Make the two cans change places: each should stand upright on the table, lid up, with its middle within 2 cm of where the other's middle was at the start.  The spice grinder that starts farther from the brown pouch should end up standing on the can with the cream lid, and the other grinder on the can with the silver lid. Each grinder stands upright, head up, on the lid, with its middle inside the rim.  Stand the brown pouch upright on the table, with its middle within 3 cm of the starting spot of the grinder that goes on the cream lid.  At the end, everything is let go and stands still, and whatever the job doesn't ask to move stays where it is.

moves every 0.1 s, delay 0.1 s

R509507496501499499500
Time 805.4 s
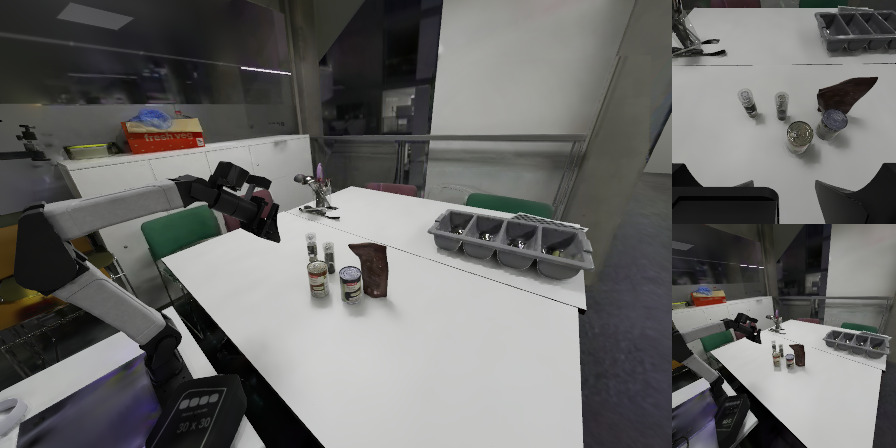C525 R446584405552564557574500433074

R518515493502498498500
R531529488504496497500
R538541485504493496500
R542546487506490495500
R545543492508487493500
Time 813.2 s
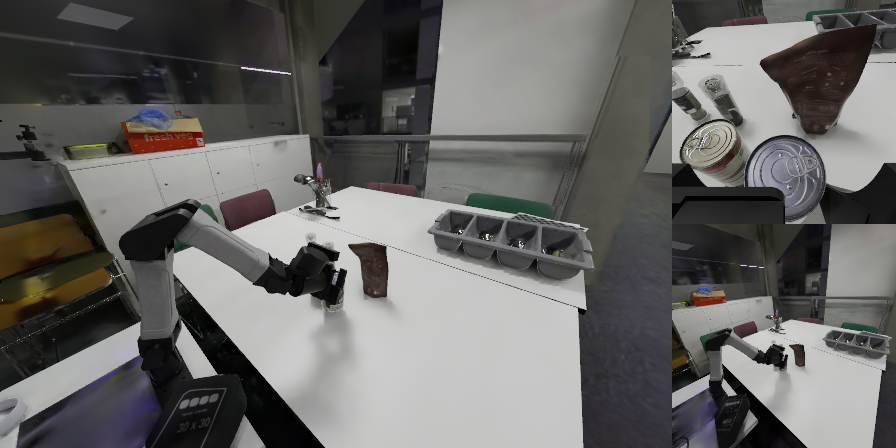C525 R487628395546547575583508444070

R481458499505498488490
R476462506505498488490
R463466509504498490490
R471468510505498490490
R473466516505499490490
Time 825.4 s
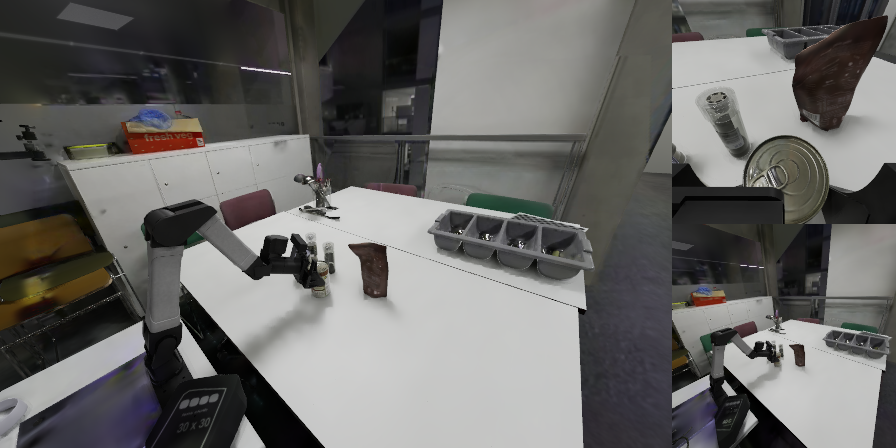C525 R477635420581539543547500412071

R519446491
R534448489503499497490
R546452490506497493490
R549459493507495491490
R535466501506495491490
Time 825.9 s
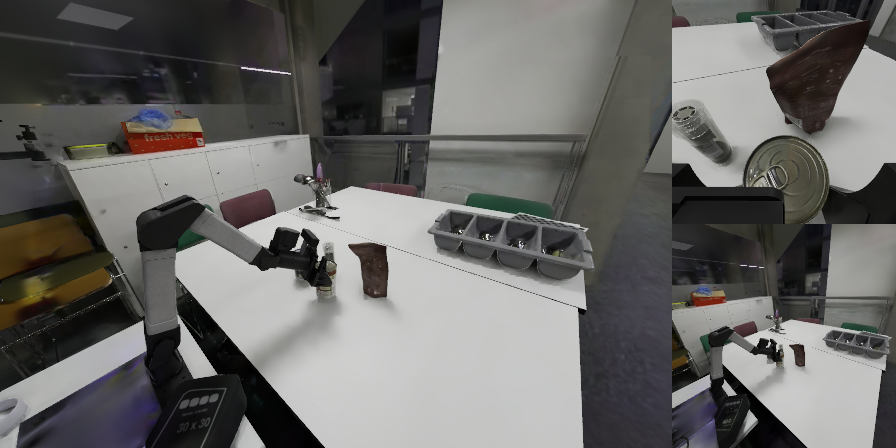C525 R486630413579547540545499411071

R535474504505494492490
R537479504505493492490
R542480504506492492490
R538476503506494491490
R529479505506496489490
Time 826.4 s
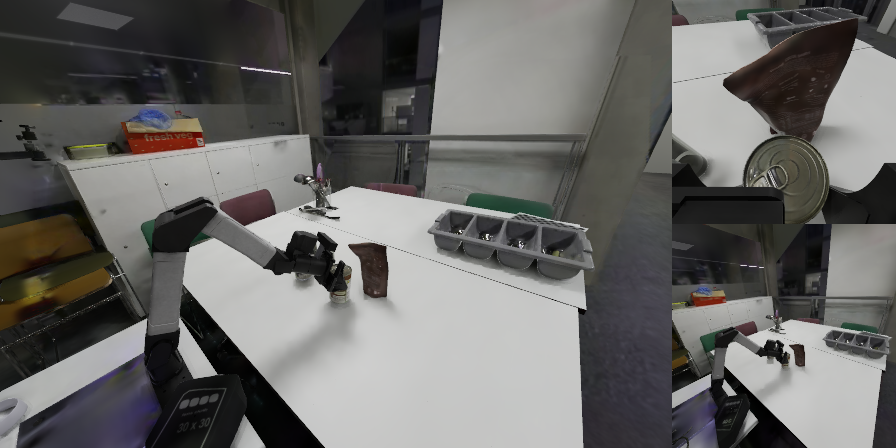C525 R497632408576549542548500412071

R519481511506496489490
R514484516507495489490
R513486517507495489490
R512489514506496490490
R510491511505497491490
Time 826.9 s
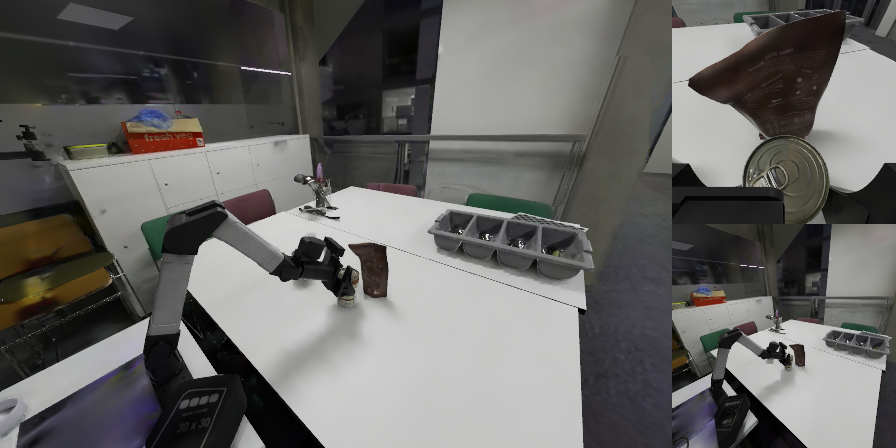C525 R502634406577547543549500413070

R508494509504498493490
R506496508504498494490
R505499507503498495490
R503502506503498496490
R501501506502498497490
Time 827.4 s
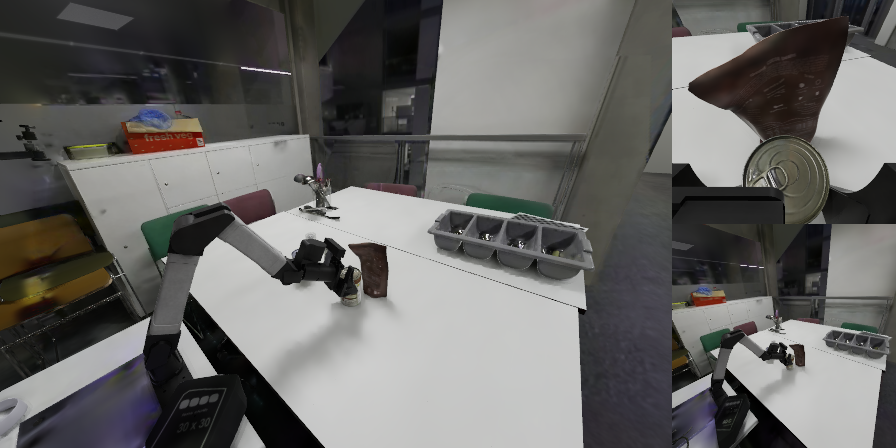C525 R505635408579542545550500413070

R500501505501498497490
R499501504501498498490
R499501504501498498490
R499501503501498498490
R499501504501498498490
R498501503
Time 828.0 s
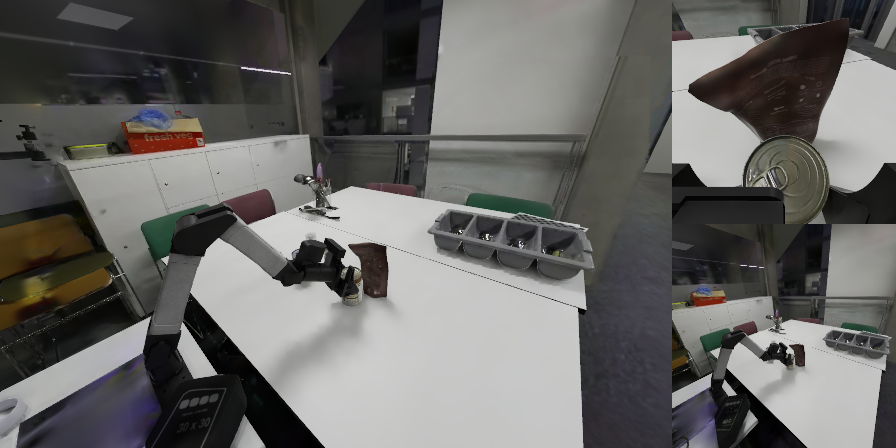C525 R505635409579540546550501413070

R498501502
R498501500
hold
hold
R498501501
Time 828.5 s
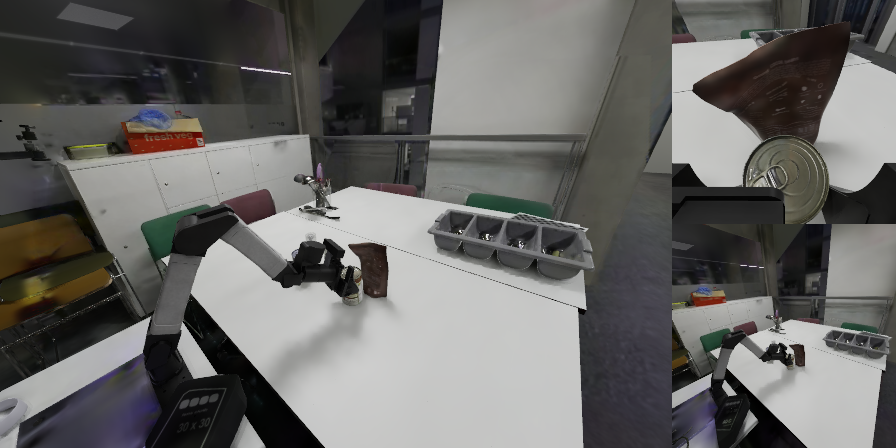C525 R505635409579538547551500414070

hold
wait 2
R499501499500500501514
R499501500500500501505
R499501500500500501505
hold
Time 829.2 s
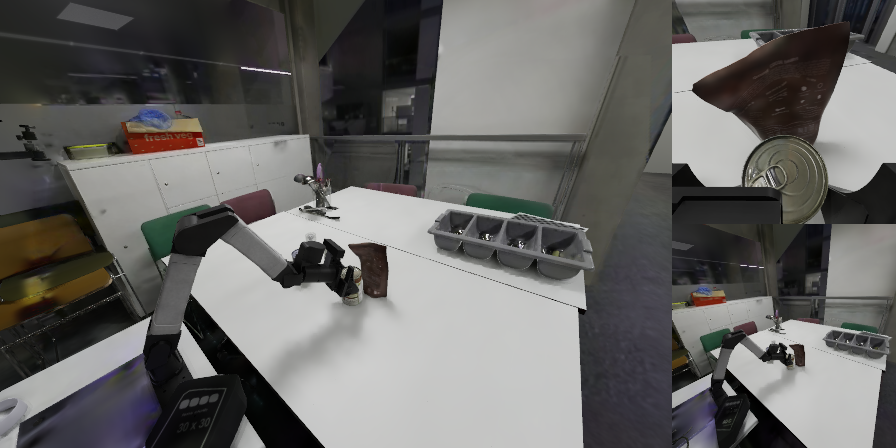C525 R505635409579538547551500414073

hold
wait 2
R489497494
R479493488
R458486486500499500500
R446472490501497498500
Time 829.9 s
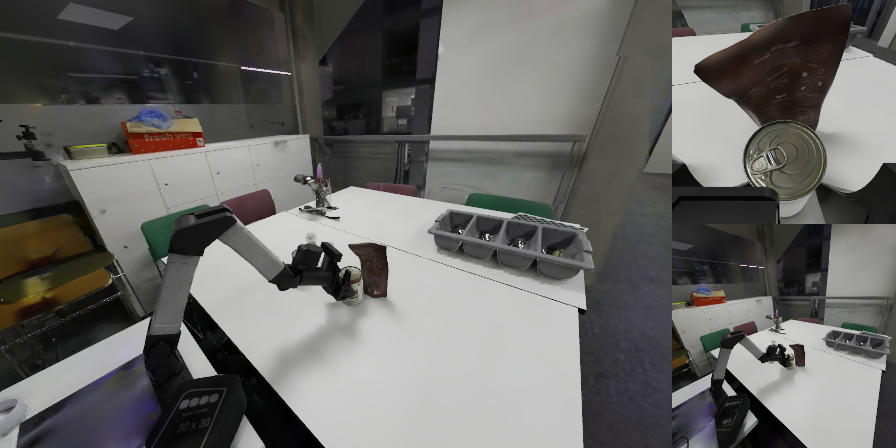C525 R500638406578542547551500414074

R440466504502496496500
R439467515503495495500
R439477521503496496500
R438485520502498497500
R442486521502500498500
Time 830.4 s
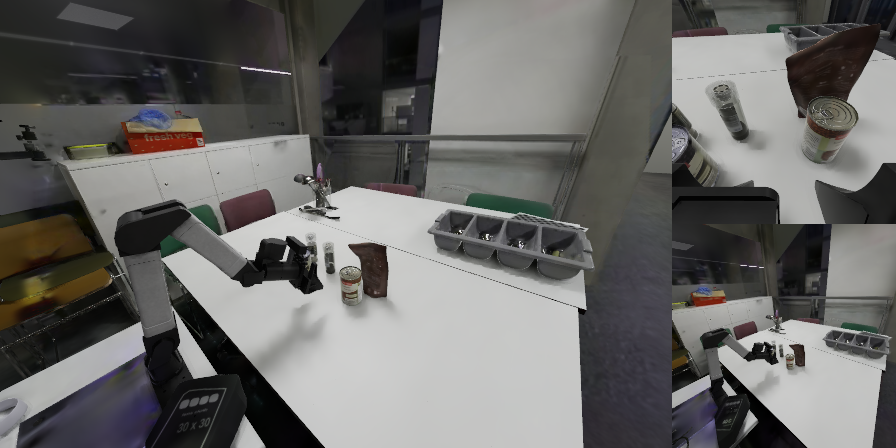C525 R472631411571542556562501421074

R445483524502501497500
R449483527502502497500
R450487527501502498500
R464496528500504500500
R479500529499505500500
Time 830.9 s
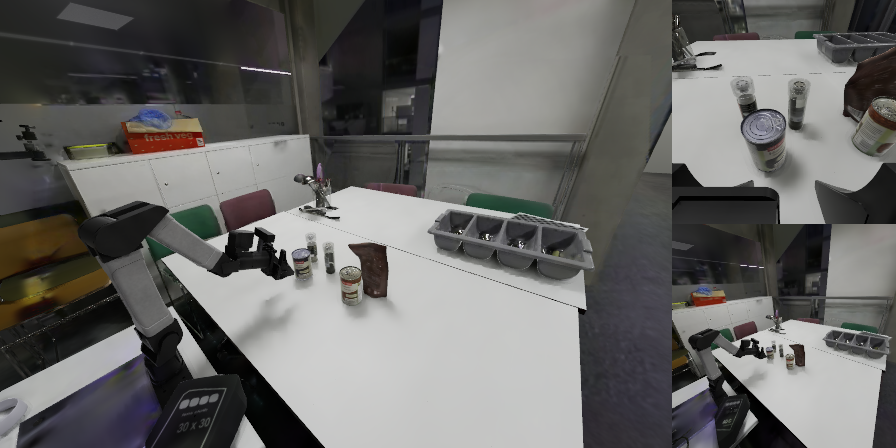C525 R445627426565539565571500429074

R506502524500507499500
R525503518500509499500
R525501507501508499500
R519494503502507498500
R512489502503505498500
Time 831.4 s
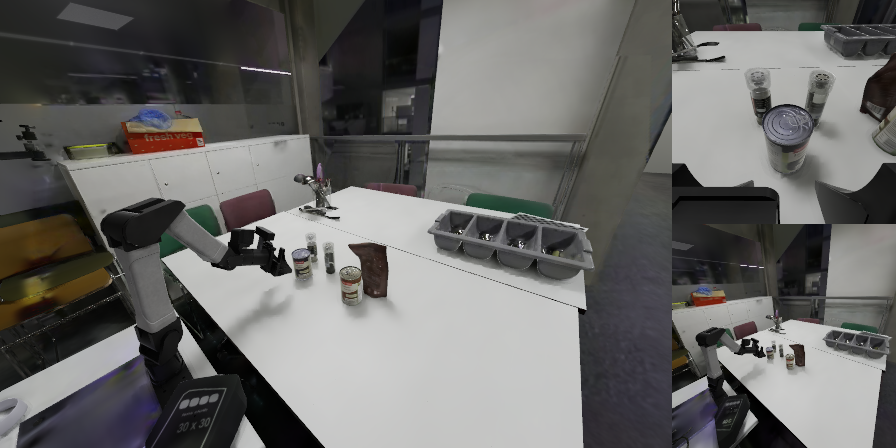C525 R444631434565542563570499428074

R509488503503504498500
R509488503503504498500
R509489503503504498500
R508491502503504498500
R505494500502503499500
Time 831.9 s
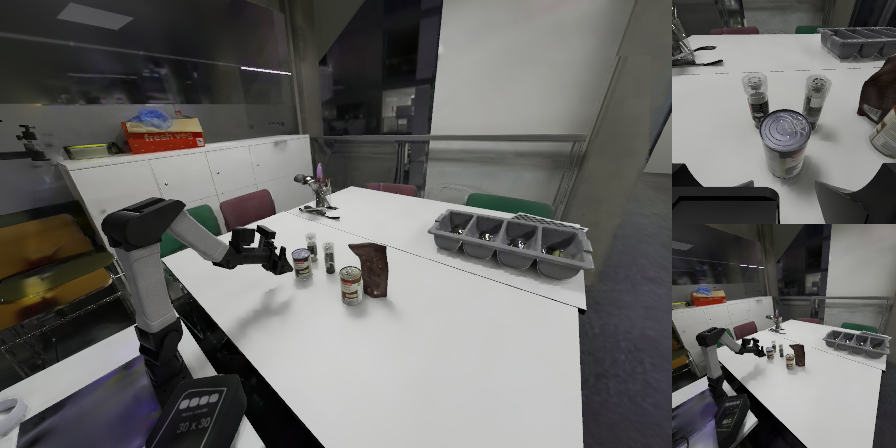C525 R445629434567540562568499427074

R503497499
R502498500
R501498501
R500498501
hold
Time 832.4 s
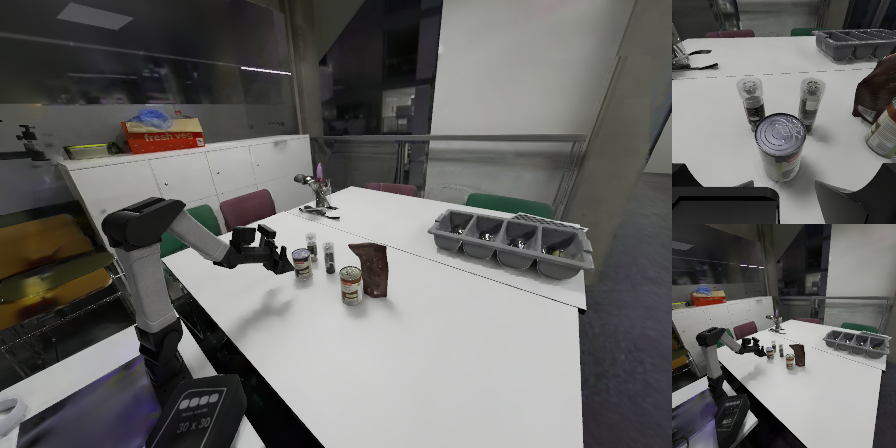C525 R447629434569539561566500425074

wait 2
R502501504
R505502507
R511506513
R515511516
R516515518
R516516518498498500500
R515515517498497500500
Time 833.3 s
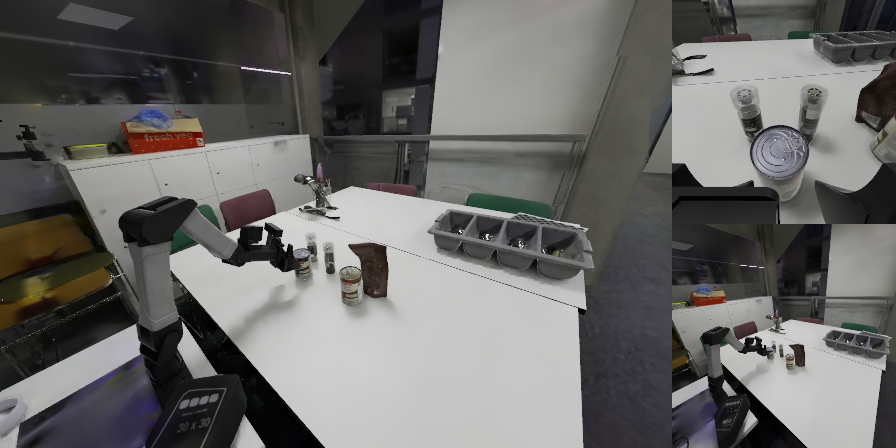C525 R452630439571538560564501423074

R514514516498497500500
R511512512498497500500
R510511509498497500500
R506510506497497500500
R505510505497498500500
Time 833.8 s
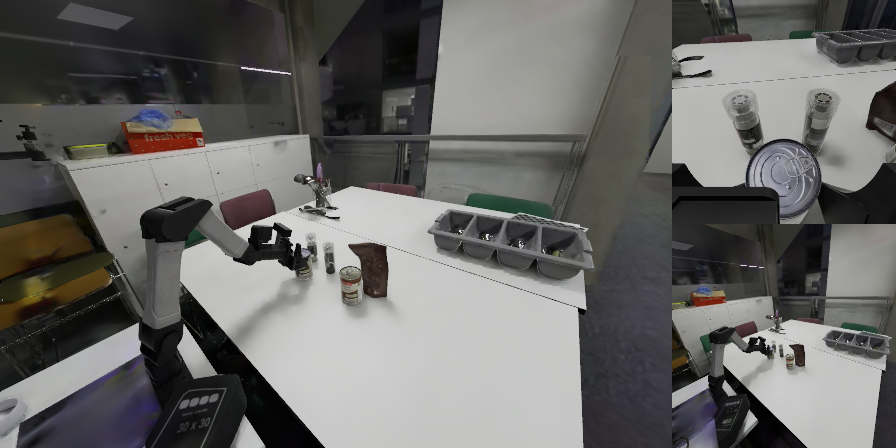C525 R458632445570538561565502424074

R502510502497498500500
R500510500497498500500
R499510499497498500500
R499510499497498500500
R499510499497498500500
R499510499497498500500
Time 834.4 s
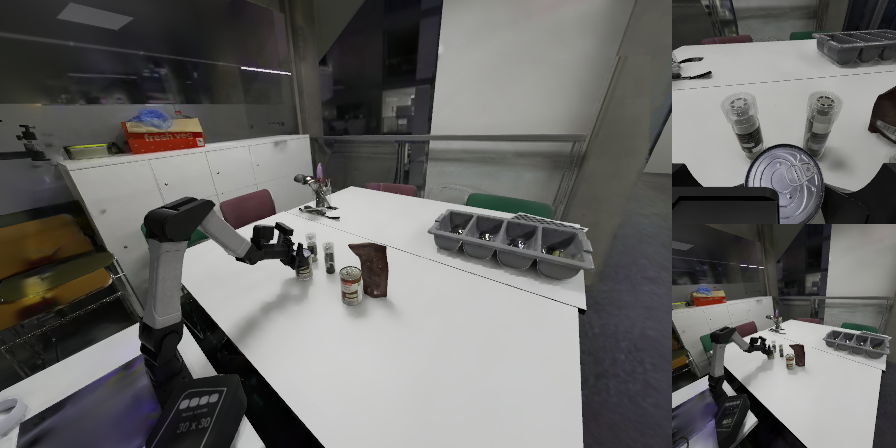C525 R459632446570537561565502424074

R498510498497498501500
R498508498497498501500
R498504499
R499502499
R499502498
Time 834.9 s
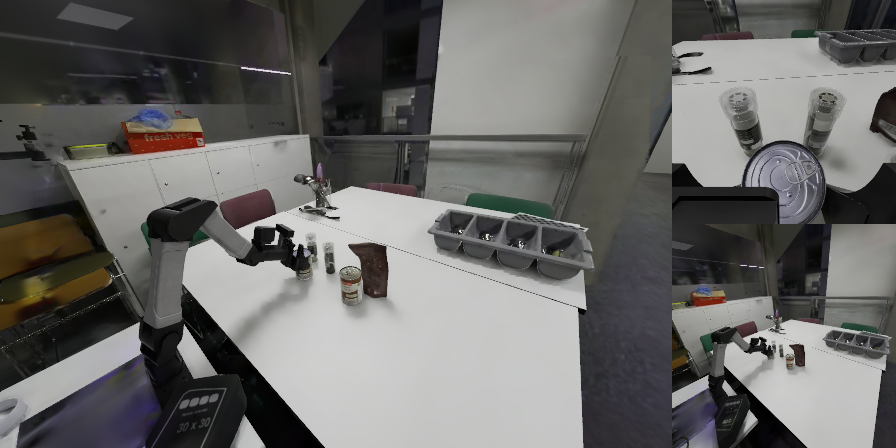C525 R459634446569538561566500425074

R499502498
R499502498
R499502498
R499502499
hold
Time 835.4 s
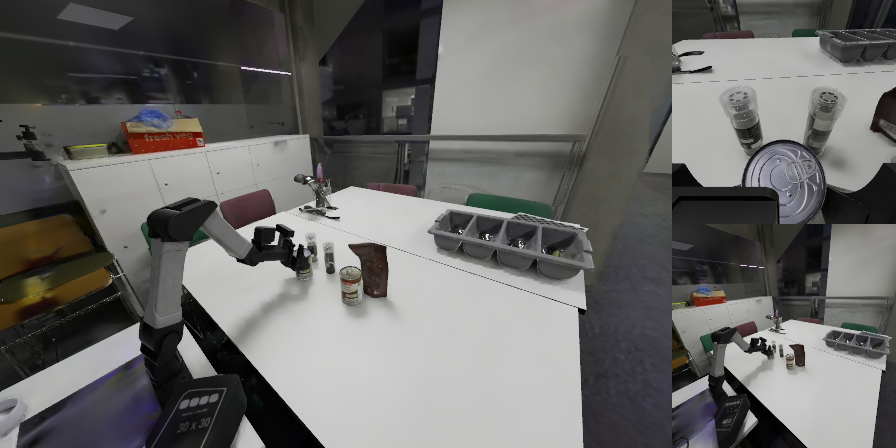C525 R459634446569538561567500425074

hold
hold
hold
hold
R500499500500500500460
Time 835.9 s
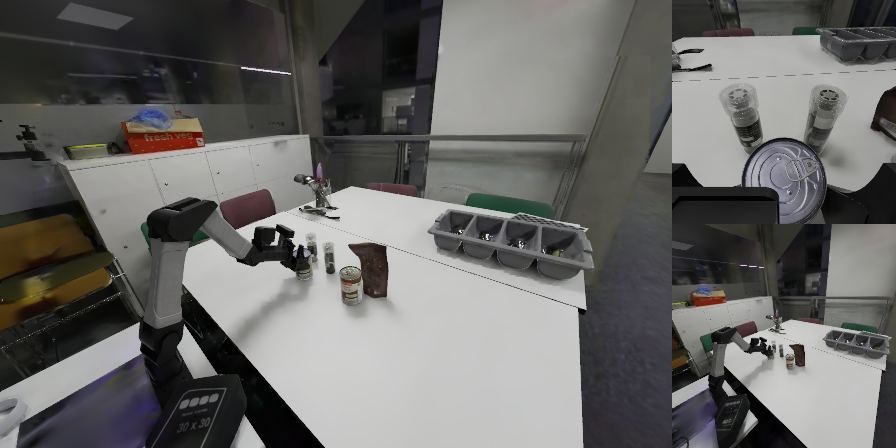C525 R459635446568539561567500426074

R499499500500500500460
R500499500500501500460
R500499500500501500460
R500499500500501500460
R500487500
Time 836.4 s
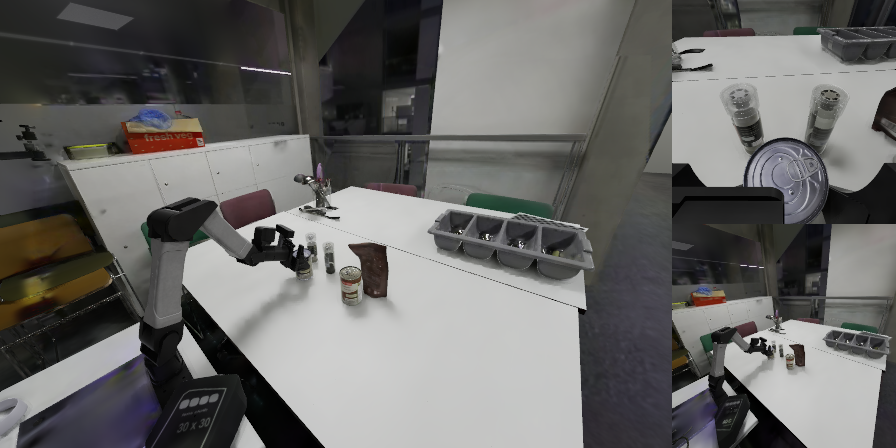C525 R459635446568539562567500426071

R501475499
R508459489
R516444481
R525446475505500497490
R534450474509499494490
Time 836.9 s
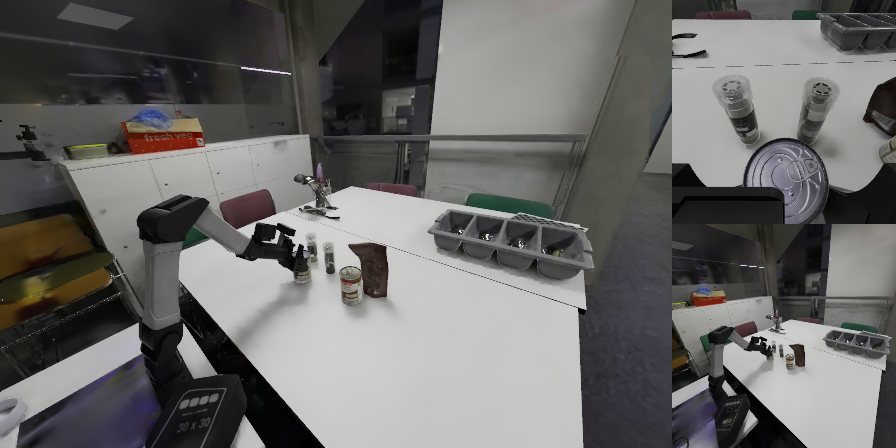C525 R459633440566549557567498425071

R535457475511498492490
R523466486510496492490
R521469489510495492490
R524465490511494490490
R528462489513494489490
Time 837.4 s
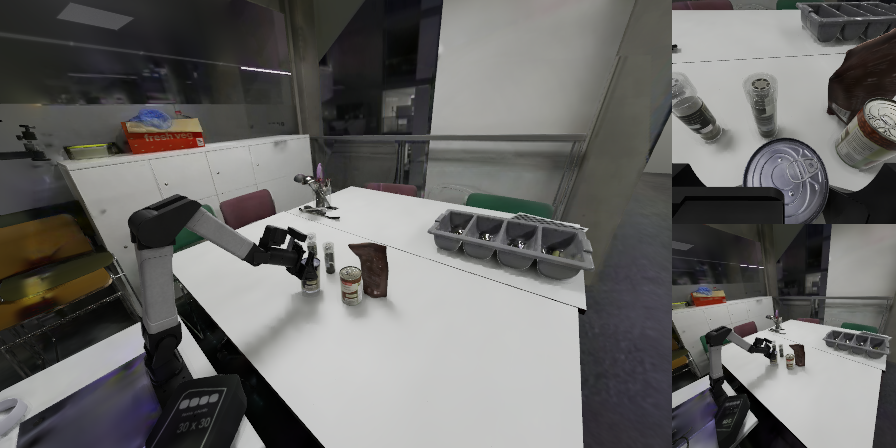C525 R469633425566553554564498423071

R528458493513496487490
R523466501513497487490
R516473510512496487490
R511478516512495487490
R511482516511495488490
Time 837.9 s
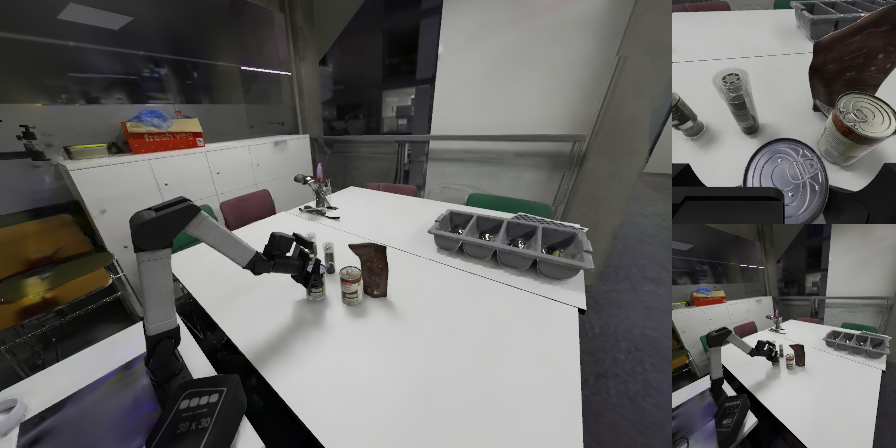C525 R474634417566551555564500424071

R512485515510496489490
R510488512509497490490
R509490510508497492490
R508493508507498493490
R507495506506498494490
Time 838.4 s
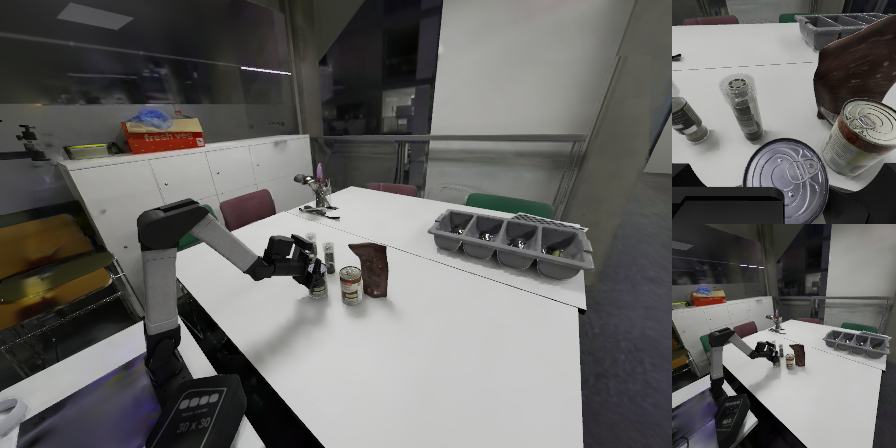C525 R475635419567545559566500425070

R506498505505498494490
R504498504504499495490
R503497503503499496490
R502497502502499497490
R502498502502499497490
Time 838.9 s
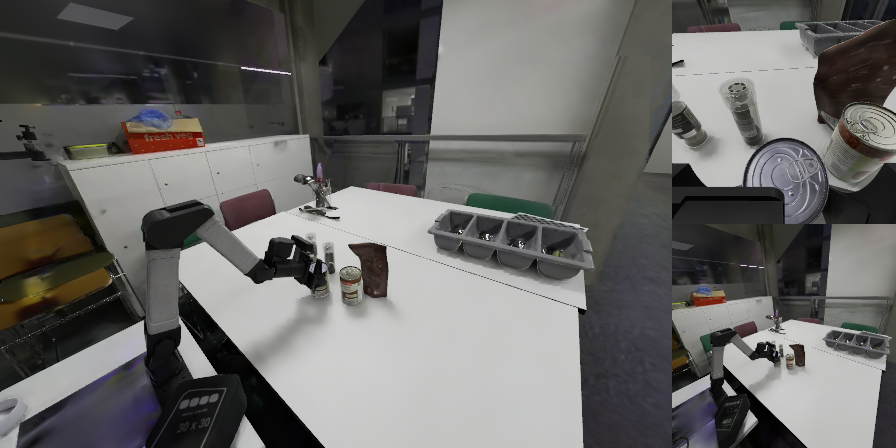C525 R476635420567542561567501425070

R502498502502499497490
R502498502502499497490
R502498502502499497490
R501498501
R501498501
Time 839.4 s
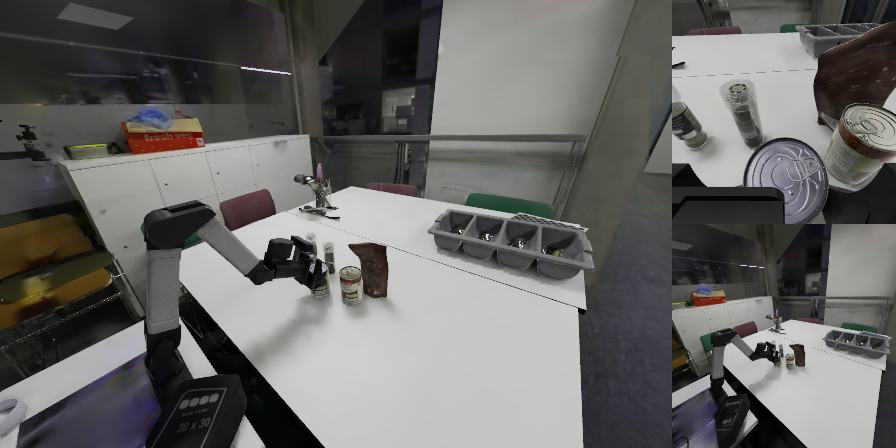C525 R477635421568540561567501426070

R501498501
R501498501
R501498500
R501498500
R501498500
hold
R501498500
hold
R501498500500500500514
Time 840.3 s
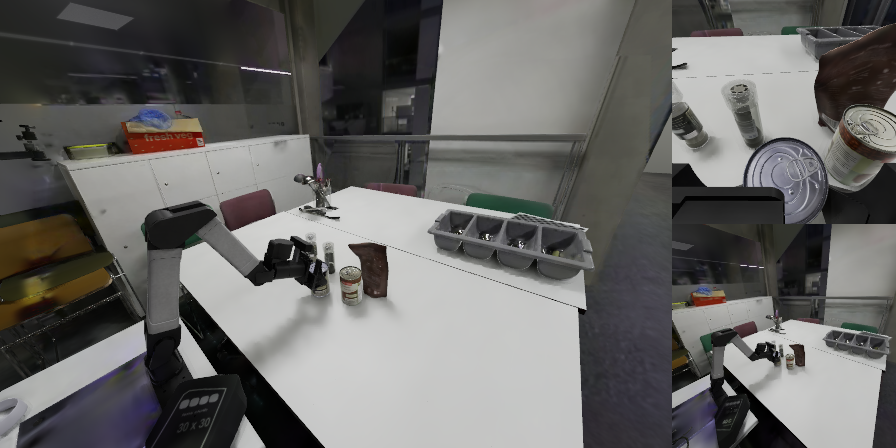C525 R477635421568539562567500426070

R501498500500500500505
R501498500500500500505
hold
hold
hold
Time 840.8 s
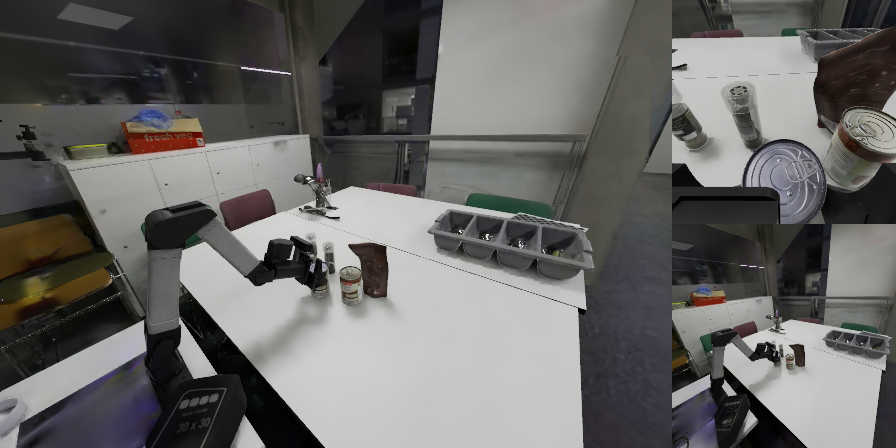C525 R477634421568539562568500426074

hold
R490496493
R481492485
R462481476500498501500
R447473472499497502500
R441464481499495503500
R439461491497493504500
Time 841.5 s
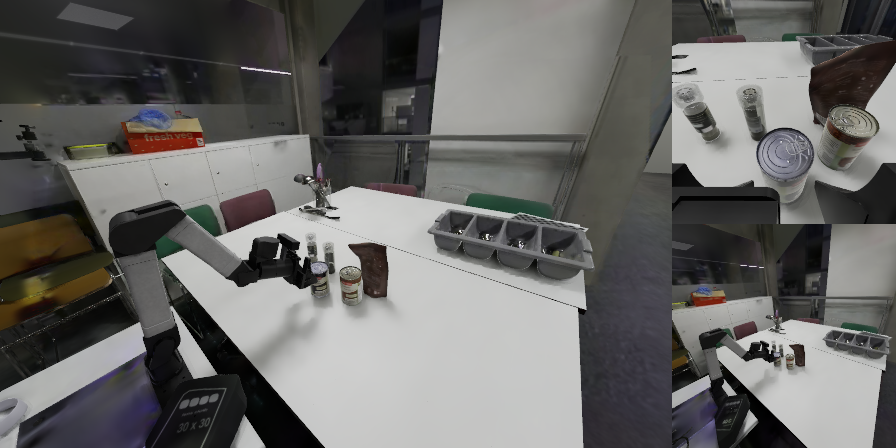C525 R468625414568536564568500427074

R448478518495492506500
R457499535492492509500
R475522553490494510500
R489529559490496509500
R499529561492497506500
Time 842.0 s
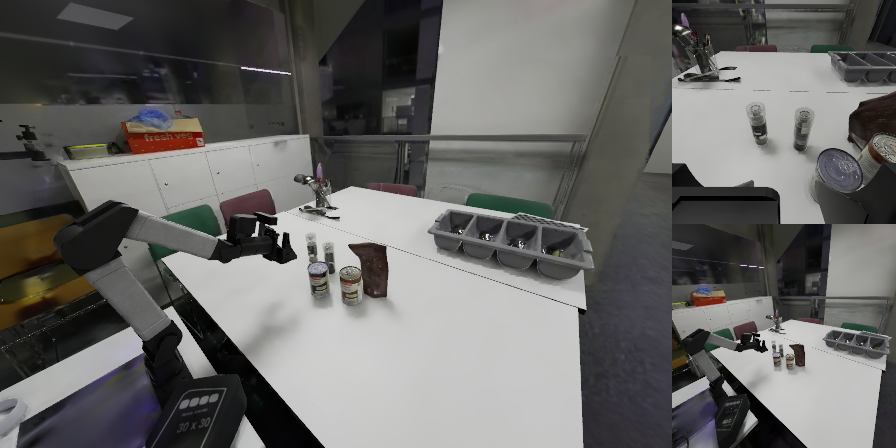C525 R451613429557536574579500439074

R503525563495498505500
R508522560497498503500
R512522557498499503500
R517523540498501503500
R519523526498502503500
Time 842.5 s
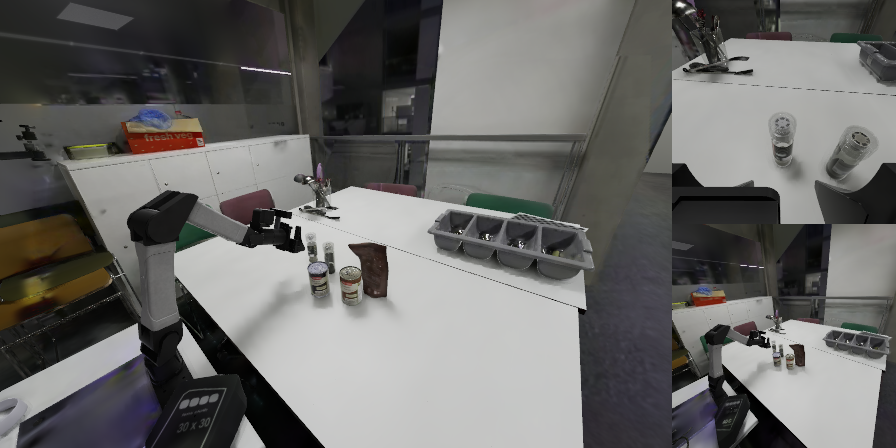C525 R454621455551541576583500444074

R511518511497502503500
R504513504497502502500
R501510499498502502500
R500510498498502502500
R500510498498502502500
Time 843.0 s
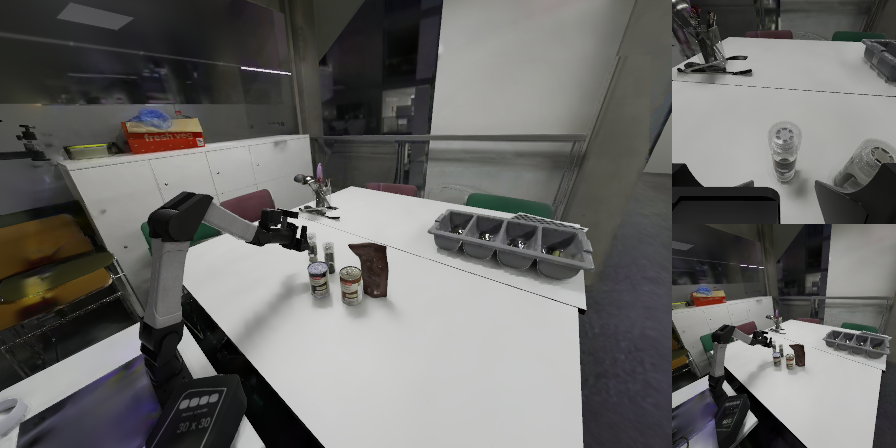C525 R457624461551541575583500444074

R500510498498502502500
R500510498498502502500
R500508498498501502500
R499505499
hold
hold
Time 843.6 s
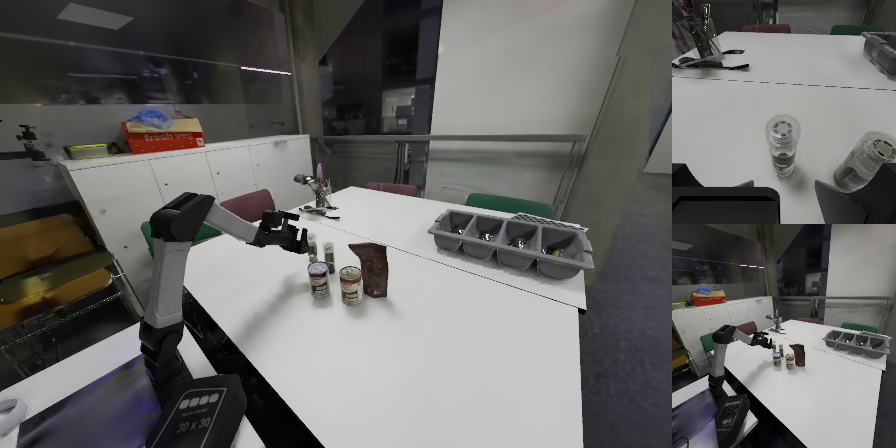C525 R457626460551544574582500443074

hold
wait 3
R504503506
R508507513
R515513522
R519518526
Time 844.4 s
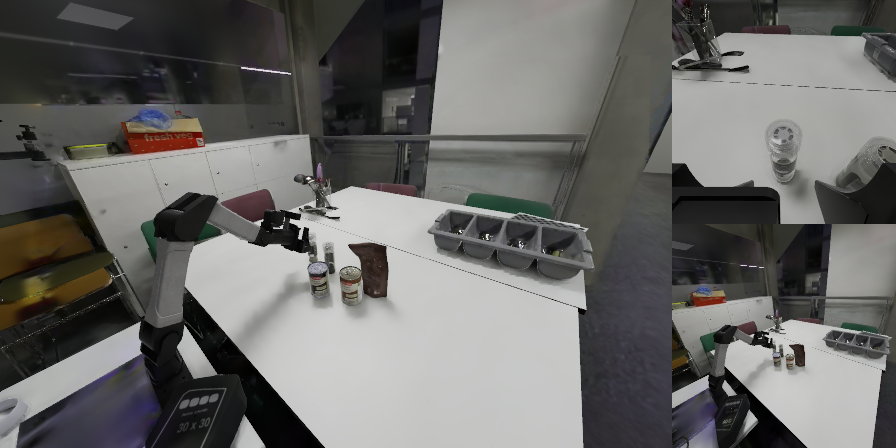C525 R459627463551543574582500443074

R518517524
R516514518
R511508511
R509505509
R505503505
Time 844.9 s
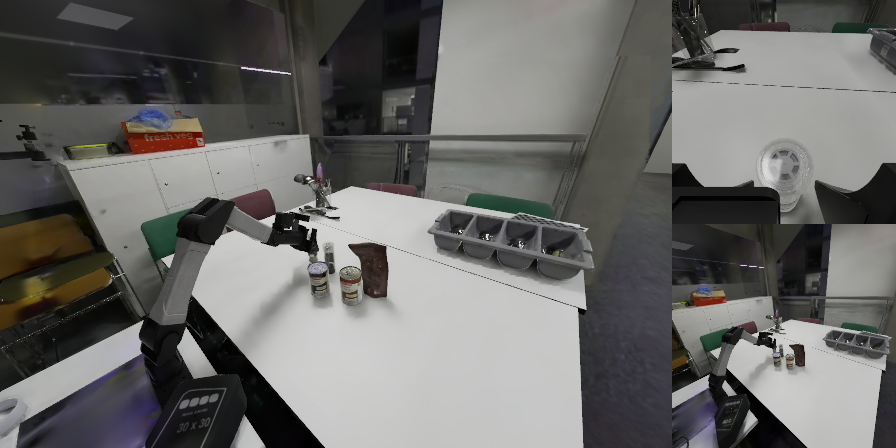C525 R465633472552544574582500442074

R503503501
R501504498
R501503498
R501503498
R501503498
R501503499
R500503499
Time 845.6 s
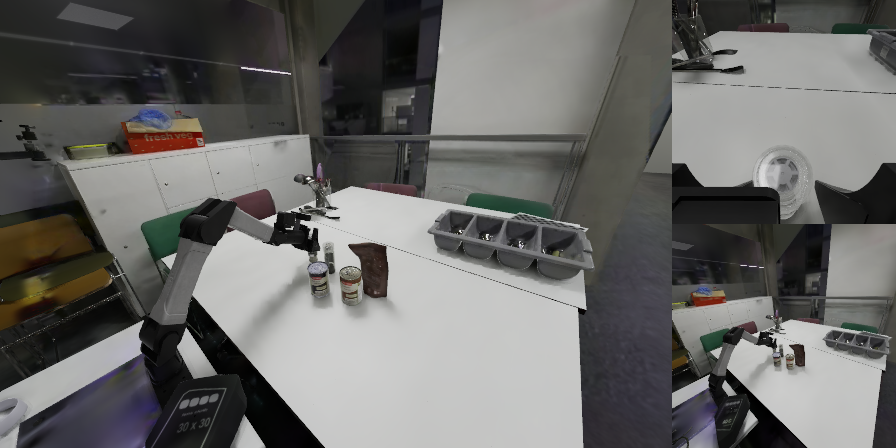C525 R466633473552543573581500442074

R499503500
R498502500
hold
hold
hold
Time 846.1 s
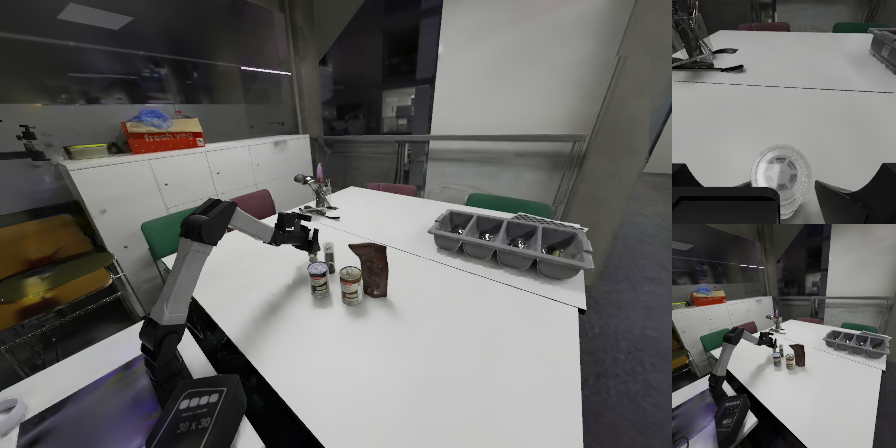C525 R466633473552544574582501442074

R499501500500500500460
R499501500500500500460
R499501500500500500460
R499501500500500500460
R500501499500500500460
